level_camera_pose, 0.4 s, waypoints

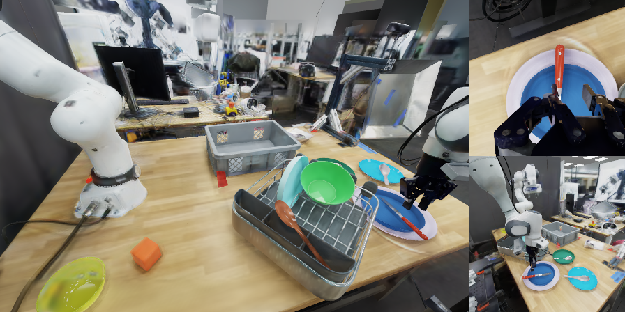R 566 428 397, -1 99 -16, -100 0 5, 41. Camera 527, 1 55 84, 100 -3 0
R642607349499599484400500505041

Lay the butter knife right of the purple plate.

R643608351499599486400499504042
